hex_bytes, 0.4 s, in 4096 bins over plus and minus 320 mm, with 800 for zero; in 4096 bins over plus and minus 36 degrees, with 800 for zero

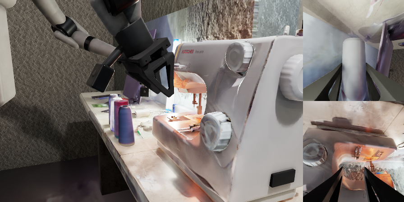R 22 65 438, 47 84 27, -49 -1 87, 39. L 6 146 1121, 21 59 77, -96 -1 27, 43. Camera 256, 0 20 98, 100 0 0

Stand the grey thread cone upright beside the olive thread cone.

8008008008008008008E97BF7E97679D080494EFFF
